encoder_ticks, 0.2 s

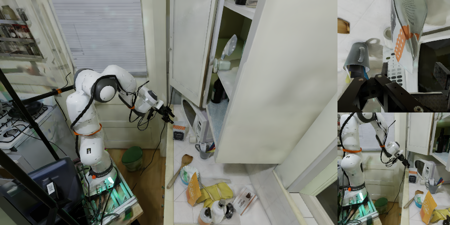R joints -19 3 31 -136 -76 141 118, 568 30 200, 49 -49 -72, 71 71 0, 70. Camera -10 -688 1025, 46 62 -63, 80 -60 0
1835,2085,2400,497,1189,3656,3394,70

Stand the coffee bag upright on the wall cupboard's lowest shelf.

1833,2183,2373,543,1102,3661,3448,70
